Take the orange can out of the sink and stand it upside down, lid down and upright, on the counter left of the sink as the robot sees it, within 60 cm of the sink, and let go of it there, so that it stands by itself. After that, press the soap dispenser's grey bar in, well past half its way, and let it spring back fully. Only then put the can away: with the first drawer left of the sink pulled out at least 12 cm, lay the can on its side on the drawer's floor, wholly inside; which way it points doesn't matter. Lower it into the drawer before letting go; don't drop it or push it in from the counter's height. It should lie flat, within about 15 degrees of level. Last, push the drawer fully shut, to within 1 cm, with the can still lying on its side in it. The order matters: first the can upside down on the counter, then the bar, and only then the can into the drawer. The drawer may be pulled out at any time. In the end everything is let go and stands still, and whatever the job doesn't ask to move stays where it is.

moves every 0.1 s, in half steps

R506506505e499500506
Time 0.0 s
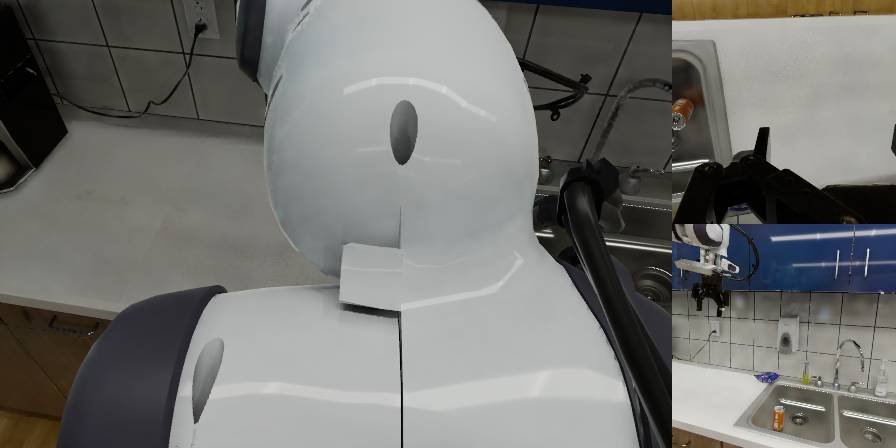C548 R501624397482598511403480516086e505550269

R522520518501496494500e498498522
R548546537499492488500e497496548
R580576558498488482500e498496580
R611608576496482478500e503498613
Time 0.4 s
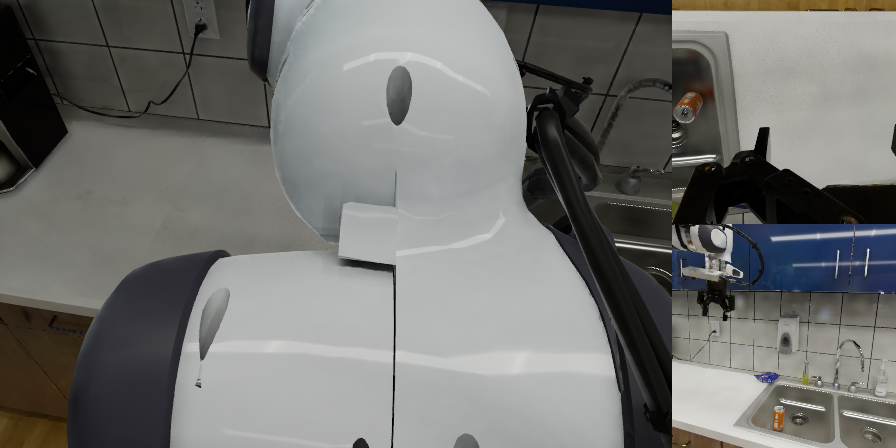C548 R508630400487599511402486513086e505550275

R634636588494474475500e516504640
R651660594492466477500e536514662
R663680595490460481500e560528677
R668696591491456485500e584546679
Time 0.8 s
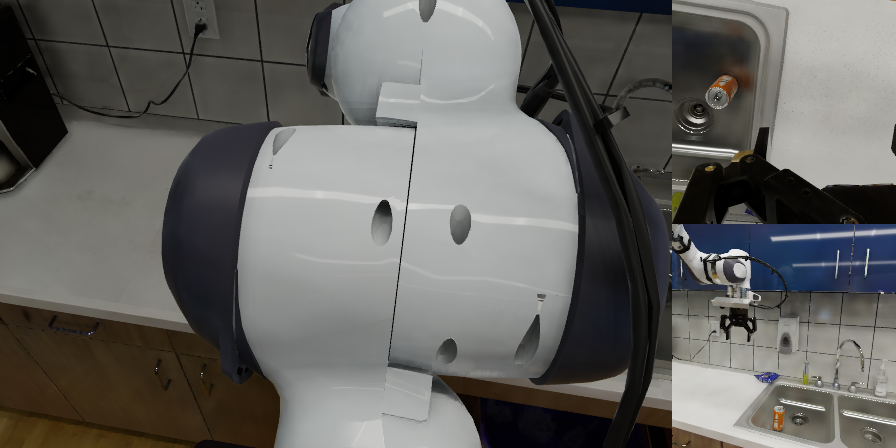C548 R529654411497600506400497498086e509551294

R667710581493452491500e613564672
R616650562496462498500e594554622
R609656555502462504500e616568606
R601660553507458509500e632582590
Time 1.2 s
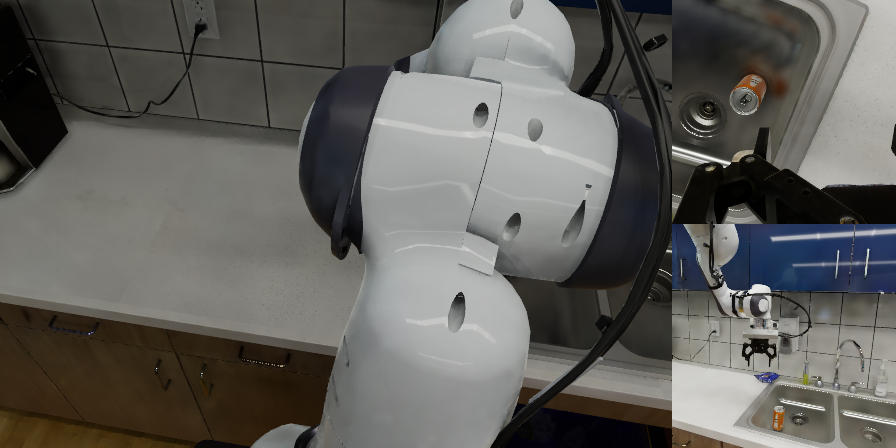C548 R549682417499600502402499478086e524560314

R602676549513452511500e655602578
R598686544520454516500e673620562
R590678545526458521500e677632538
R576656546532464521500e671638515
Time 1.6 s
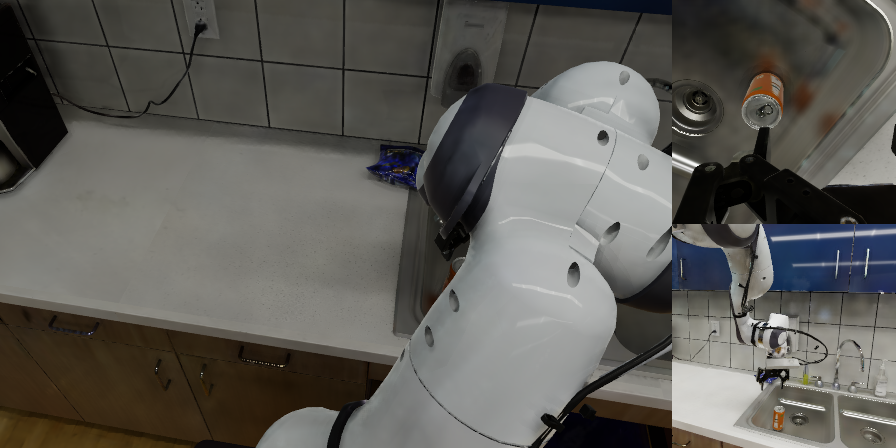C548 R563710419491599509410496457086e545574321

R565626551536470520500e653634494
R553594552539476516500e631622479
R545566549537480514500e605606473
R536542544531486509500e579586472
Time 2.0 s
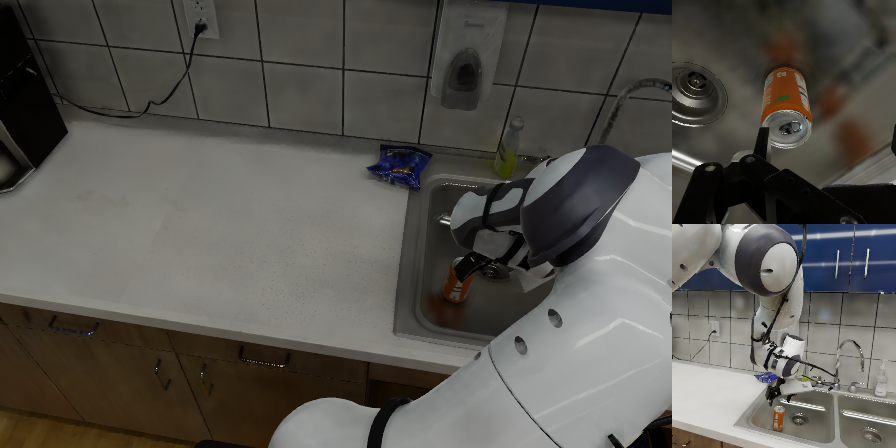C548 R571726423481595523416496446086e564590320

R526522537523490506500e552562479
R515506530516494502500e529538487
R510498525510496499500
R506492521506496499500
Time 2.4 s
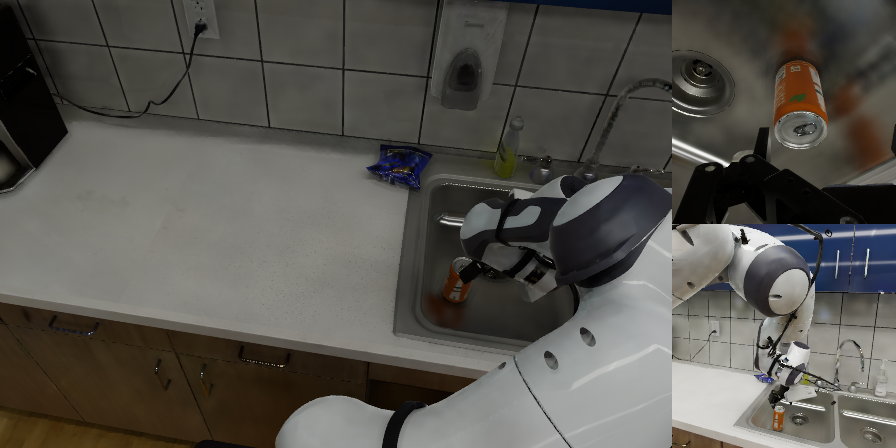C548 R573728425478593529417498444086e569596317

R504492517
R507494513
R509496509
R508498505
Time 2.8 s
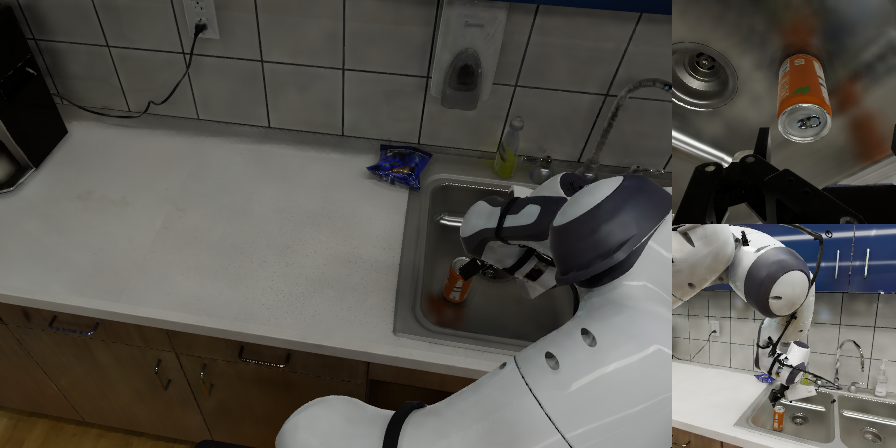C548 R573727427478593530418499443086e569597317

R506500503
hold
hold
hold
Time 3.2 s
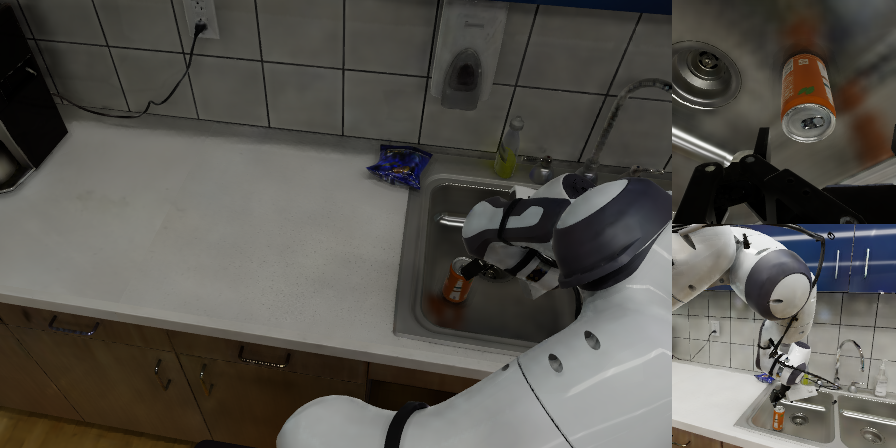C548 R574728427478593531418500443086e570598317

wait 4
R494522516
R489546531
R489548533
R489560533
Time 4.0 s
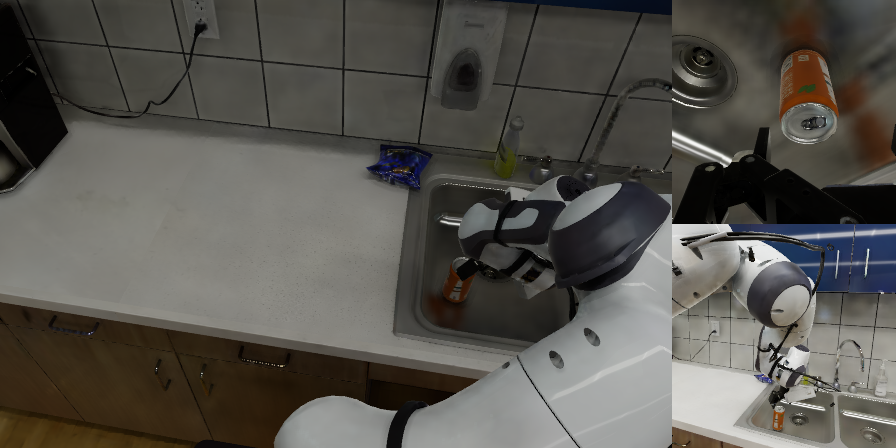C548 R572731430477592530419499442086e570601320

R491562531
R493564529
R495566530
R495562530
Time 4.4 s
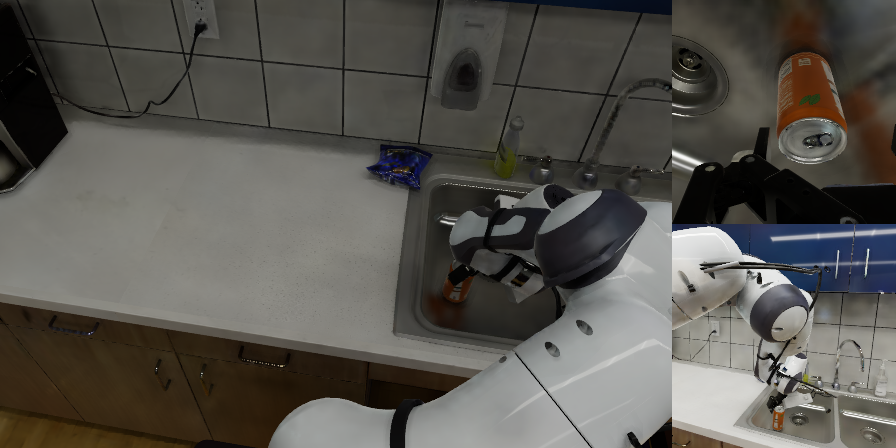C548 R570740432476592529419498441086e570608324

R497560530
R499552528500504496500
R499548526500504496500
R502534520500504496460
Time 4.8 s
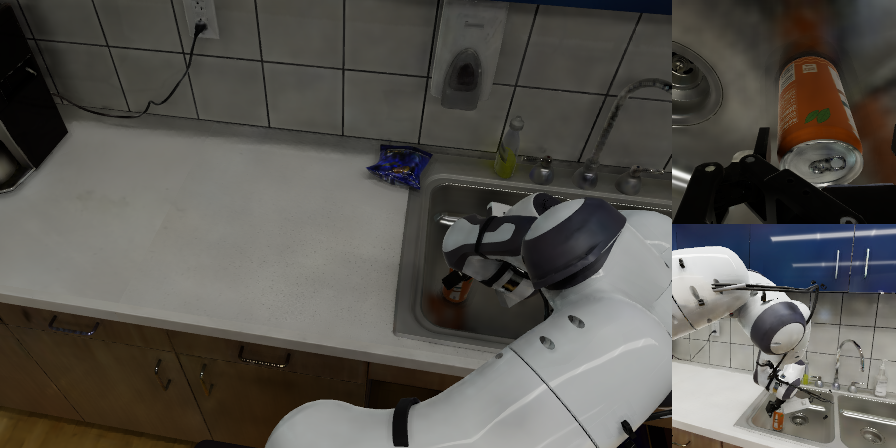C548 R568747435476592529419498441084e569614328

R505522515500504496460
R507512511500504496460
R509506507500504496460
R506504505500504496460
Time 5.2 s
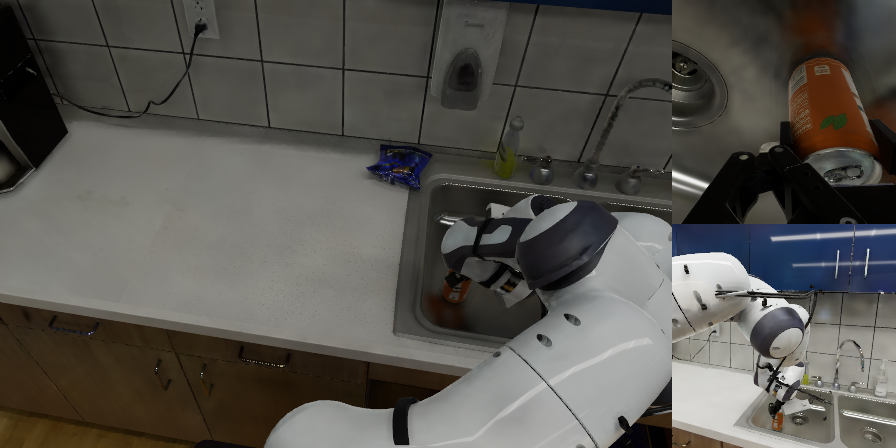C548 R569749437477592530419499442057e569616329

R500506502500504498460
R498506500500502498460
R498506496498502498460
R499464494
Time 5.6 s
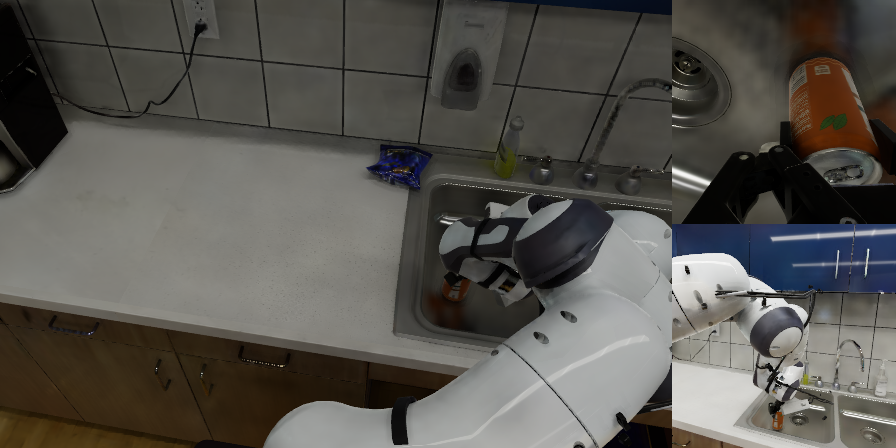C548 R569749437478592531418500443057e568615330

R499424492
R495384489
R492350483
R481332472
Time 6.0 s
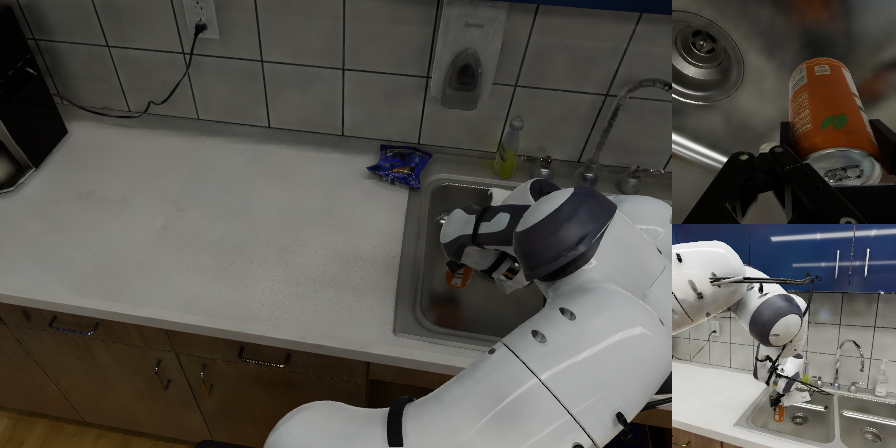C548 R569738440480592533417502444057e567609328

R474330457496498504490
R469334447494498503490
R466340440494498503490
R471384445492498503490
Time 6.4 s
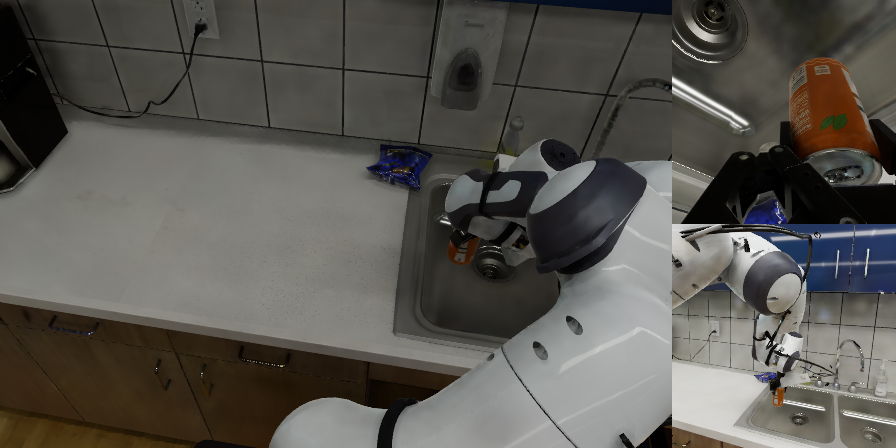C548 R567716439480592533418502443057e565595322

R477424449492498503490
R482460458494498503490
R483476466495498506490
R485480472495500506490
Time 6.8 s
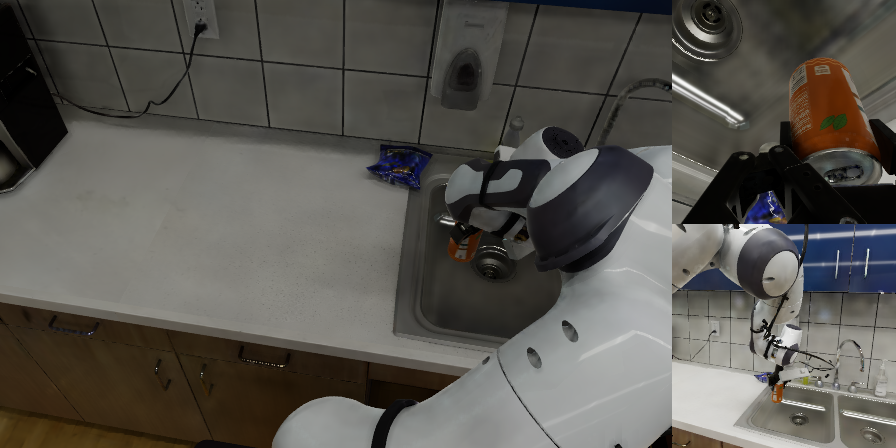C548 R566712436480593531418501443057e564589319

R488478477
R492476481
R495480485
R497486492
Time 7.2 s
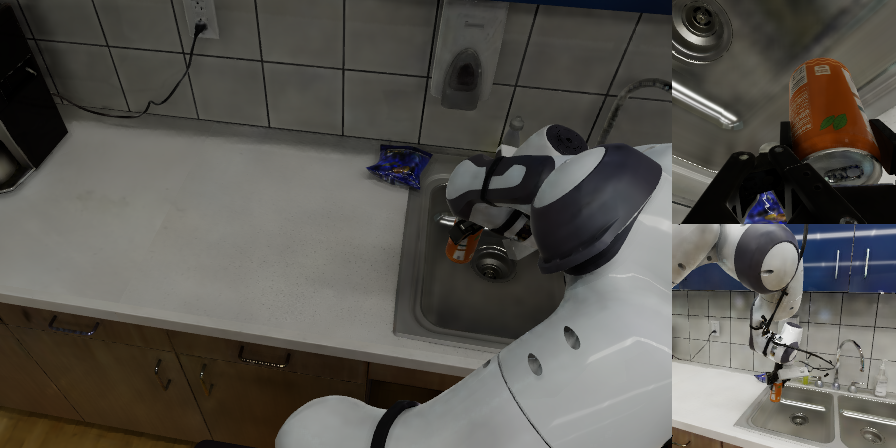C548 R565709434478593530417499444057e563587317

R498494496
hold
R500504504
R502504504
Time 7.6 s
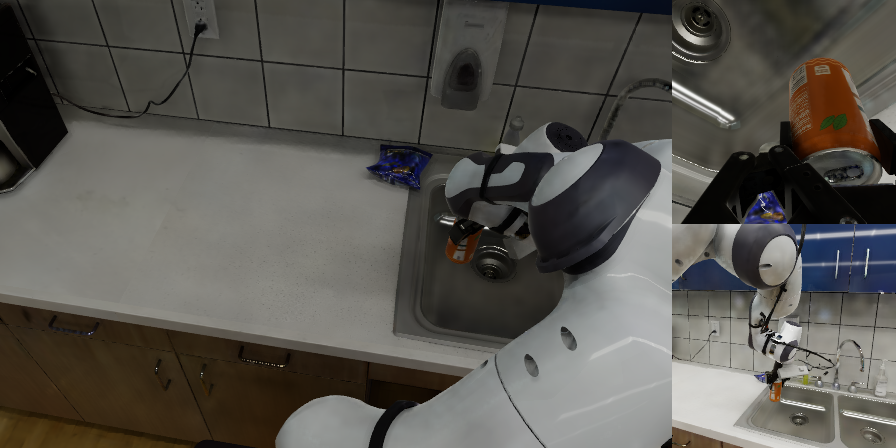C548 R565709433478593530418499443057e562586317

R504504504
R504504504
R504504504
R501504506
R501504506
R501504506
R480504496493494487490
R457502486485488474490
R438500478478482462490
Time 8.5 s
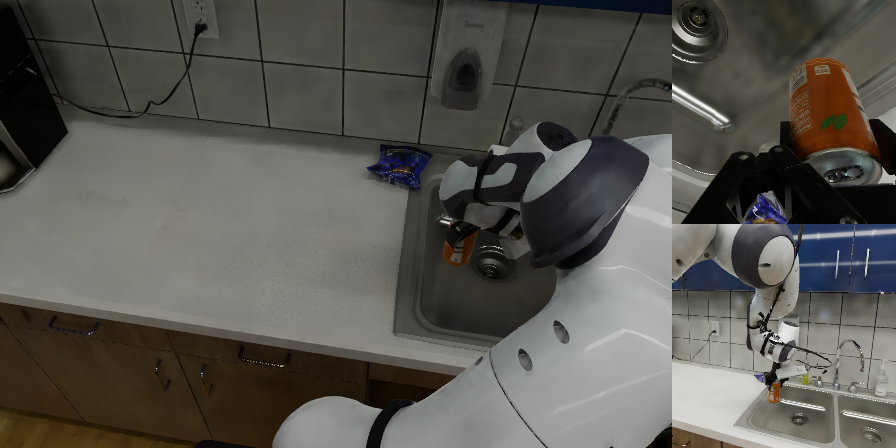C548 R561711433481595526420501439057e560585319

R427490468473482453490
R428478460471484449490
R436472455471484447490
R445472452471486447490
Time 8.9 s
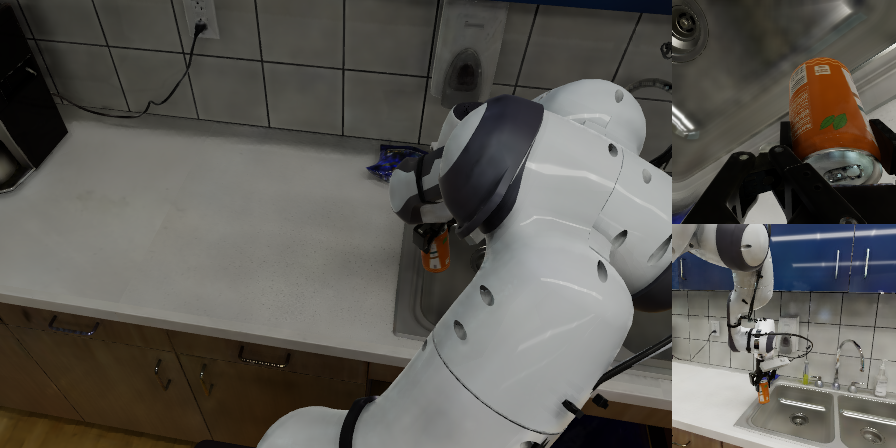C548 R548711430499599511429507430057e545578327

R449474451473486447490
R451478453473486447490
R450480455475484447490
R448480457477484447490
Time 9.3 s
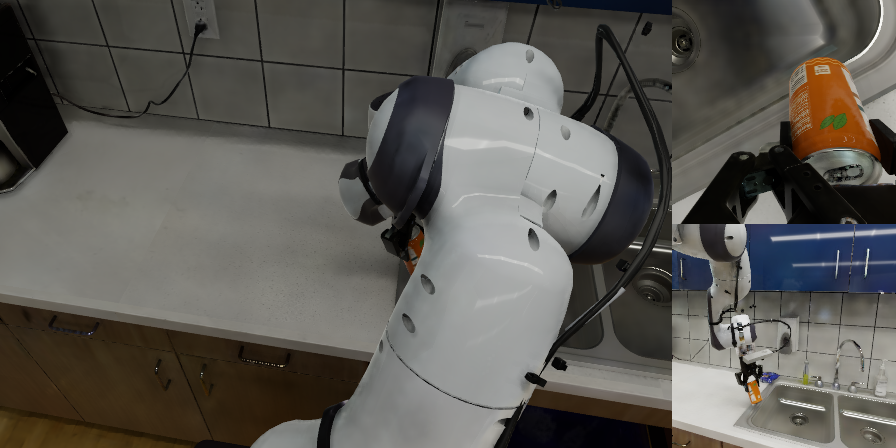C548 R537710423522598497439511421057e532574331

R448480461477484447490
R449484469479484448490
R450486477479482448490
R451492491479482450490
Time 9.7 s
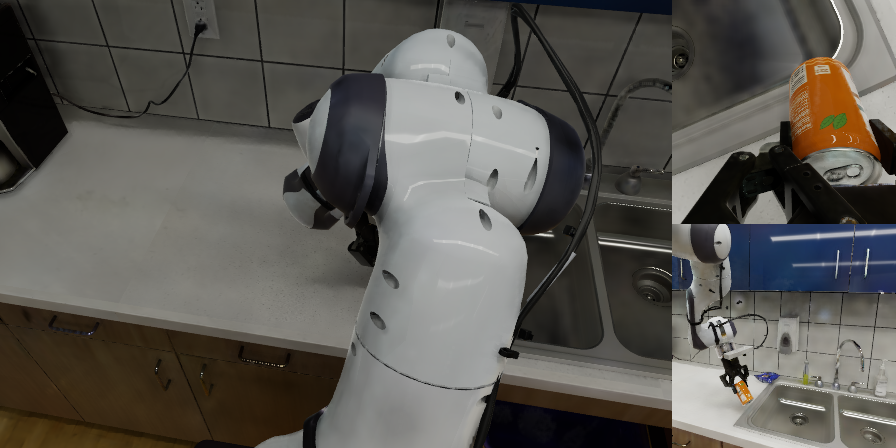C548 R526708416545589487451512414057e520574335

R450504501479482450490
R448520513479482450490
R448532521481482450490
R447540527481482452490
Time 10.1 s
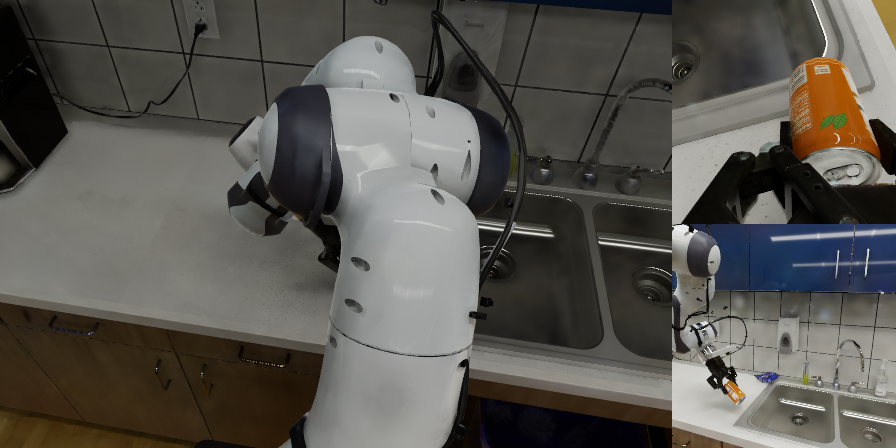C548 R516709414565574481463509407057e509581343

R447544531481482452490
R446544535481482450490
R446542535481482450490
R450542535481482454490
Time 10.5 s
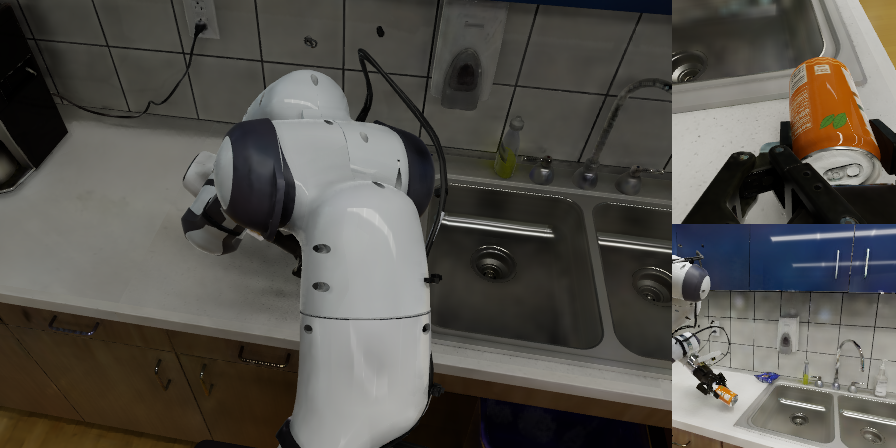C548 R506715414581555480474504404057e497595351

R454540536482484458490
R466538535487486467490
R478534534491490471490
R493536529496492479490
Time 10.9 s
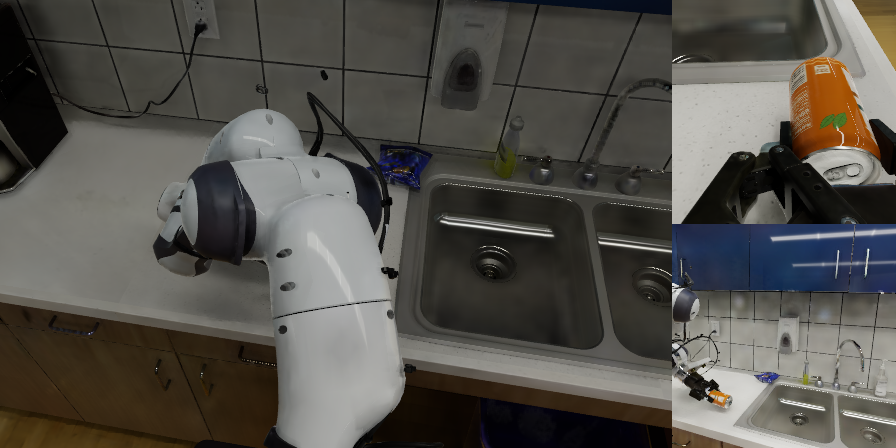C548 R499721416589542481480498402057e486610355

R501540528500496484490
R508528525501496488518
R510514523503498490518
R508502521503496490518
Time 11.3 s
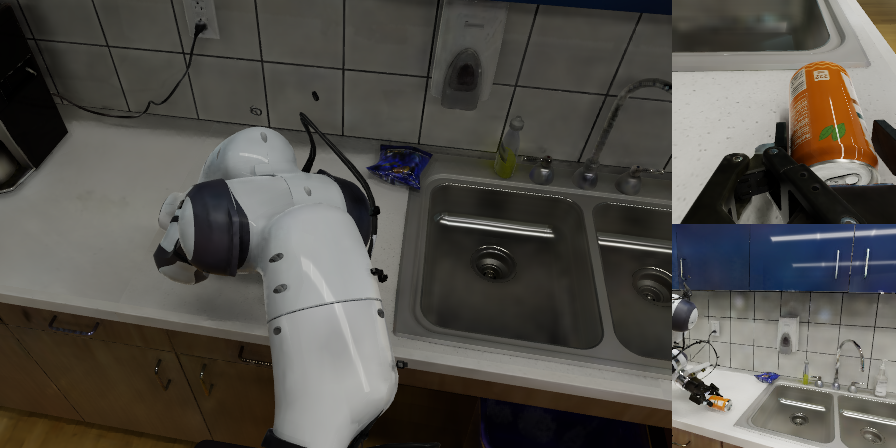C548 R499725416590539481480497402068e484616356

R506498521505496492512
R508504517507496509500
R513508513511496525500
R515512510512496541500
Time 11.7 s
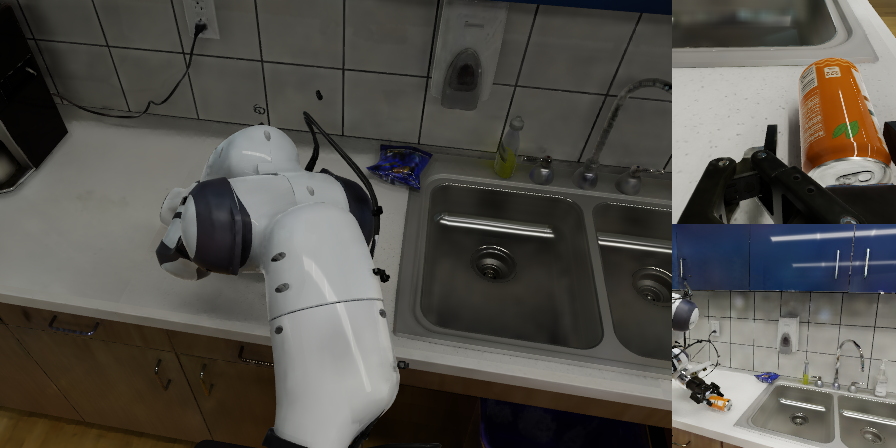C548 R499726419588544482481498402075e486615356

R522506500513498552500
R525498490514498556500
R522494482514498558500
R519494474512498558500
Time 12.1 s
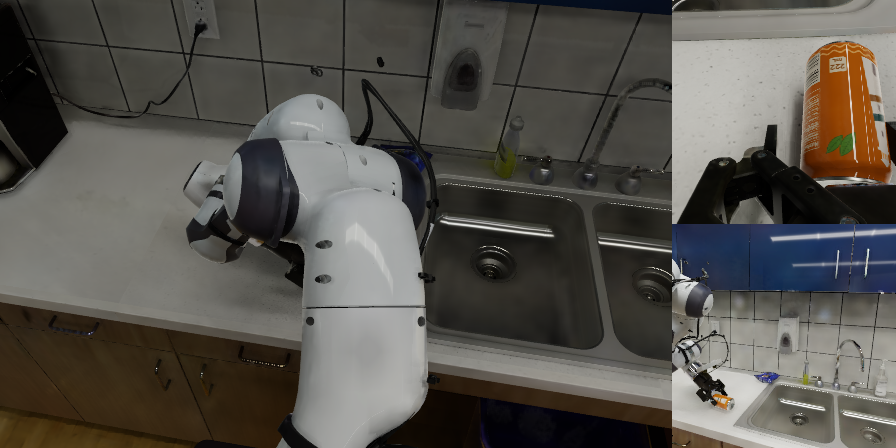C548 R502728422573567486482499402075e500603355

R513496467512498558500
R510496465510500557500
R510496463510500555500
R508496465510500555500
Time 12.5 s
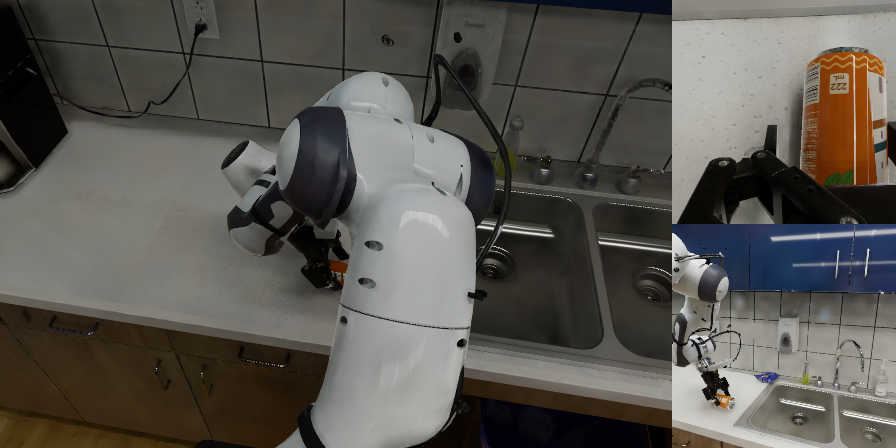C548 R505729422551586490482499402075e514592350

R505496466510498557500
R503496466510498557500
R503494468510500557500
R501494470510500557500
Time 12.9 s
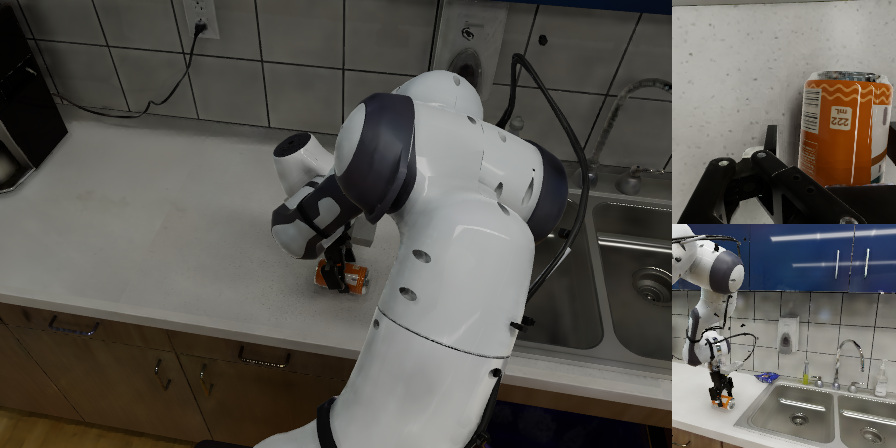C548 R507729421525597495482499402075e528587344

R499494472510500555500
R497492474510500555500
R496494476512500558500
R490496481511500549500
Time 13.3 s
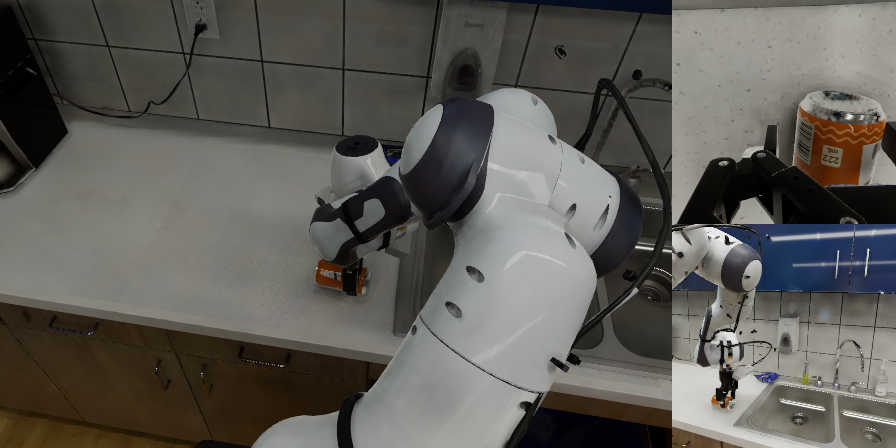C548 R510729419499600499483499401075e542587337

R487500485510500543500
R479502488507500531500
R473500491504500521500
R470498495503500512500
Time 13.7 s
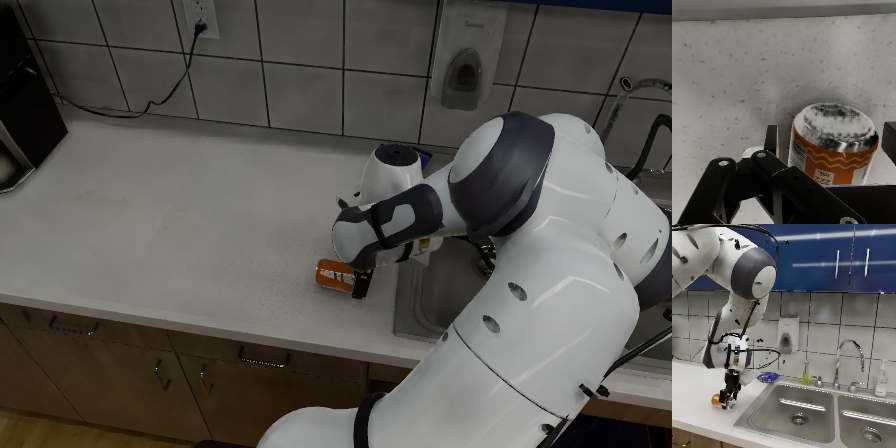C548 R511729418486599501483499401075e550589333

R470496495503502508500
R474496497503502506500
R480496496501502506500
R486498495
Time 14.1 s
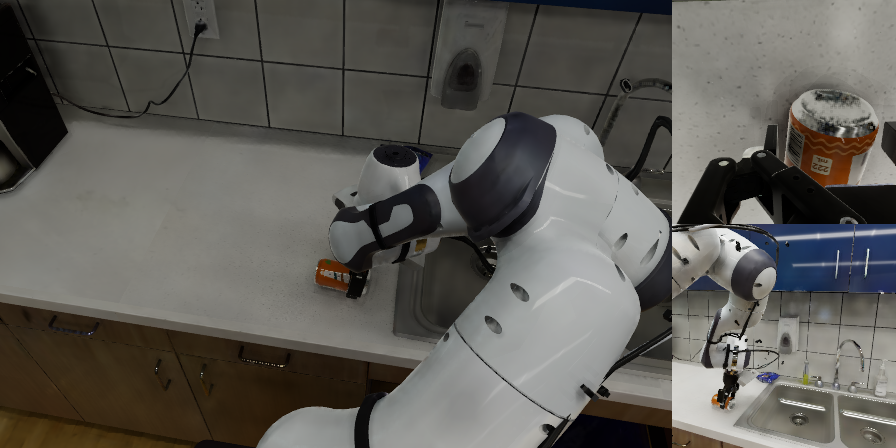C548 R508729418484599502483499401075e551589333

R492498495
R498498498
R500500498
hold
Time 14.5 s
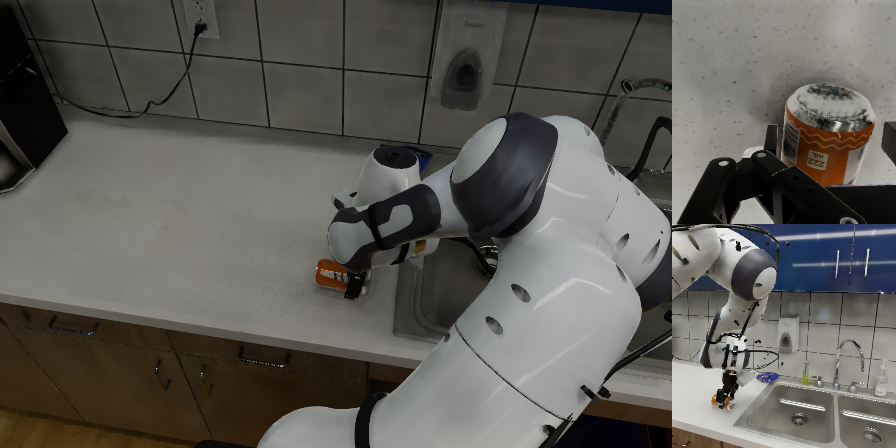C548 R508729418483598502482499402075e551589333

hold
hold
hold
hold
R500500500500500500460
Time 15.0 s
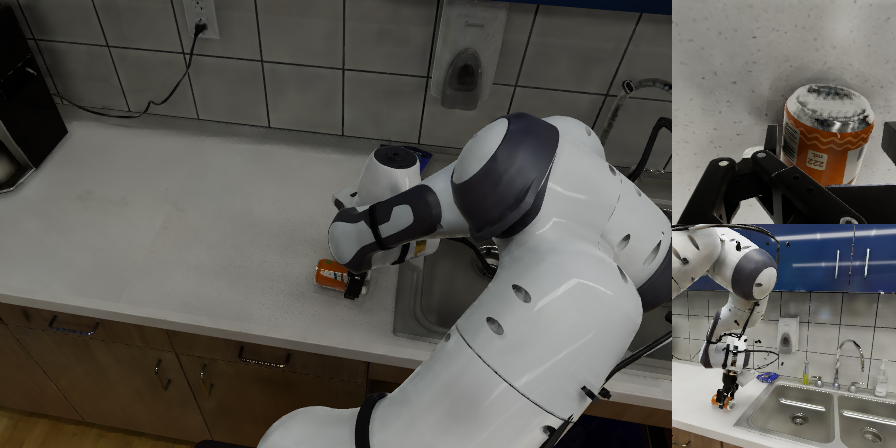C548 R508729417482598502482499402074e551589333

R500500500500500500460
R502500500500500500460
R502498498500500500460
R502498498500500500460
